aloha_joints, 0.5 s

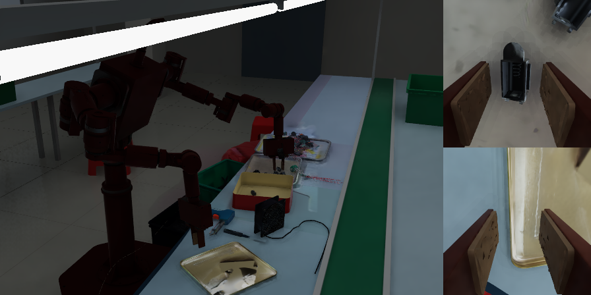R joints 7 47 6 -72 70 77 -24, 508 -477 53, 15 -11 -98, 80 -57 19, 27. L joints -2 82 -24 -39 -65 80 30, 588 326 16, 7 -11 -99, -84 -55 0, 33. Camera 1024 -1678 861, -32 88 -34, 94 34 0
[-0.038, 1.430, -0.424, -0.677, -1.131, 1.397, 0.529, 0.44, 0.115, 0.816, 0.097, -1.256, 1.222, 1.337, -0.411, 0.36]

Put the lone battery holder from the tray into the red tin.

[-0.038, 1.430, -0.424, -0.677, -1.131, 1.397, 0.529, 0.00, 0.115, 0.816, 0.097, -1.256, 1.222, 1.337, -0.411, 0.36]
